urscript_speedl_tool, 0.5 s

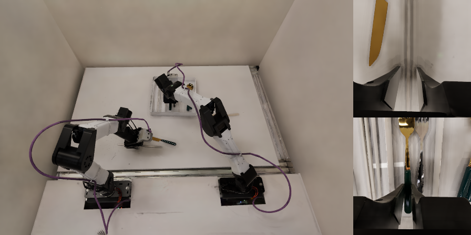R -26 911 667, 1 80 60, 100 0 -2, 13. L -189 936 401, 53 85 -3, -5 -1 -100, 27. Camera 954, 1 86 52, 100 -1 0

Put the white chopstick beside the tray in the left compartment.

speedl(in_tool([0.051, 0.000, -0.068, 0.00, 0.00, 0.00]), a=5) # right
rq_move(167) # right
speedl(in_tool([-0.001, 0.001, -0.002, 0.00, 0.00, 0.00]), a=5) # left
rq_move(255) # left
